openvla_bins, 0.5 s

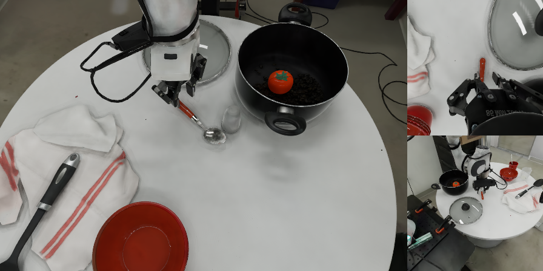R -48 -90 619, 1 44 90, 73 -62 30, 42. Camera 549, 0 -45 -89

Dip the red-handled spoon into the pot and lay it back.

128 132 135 128 128 128 121
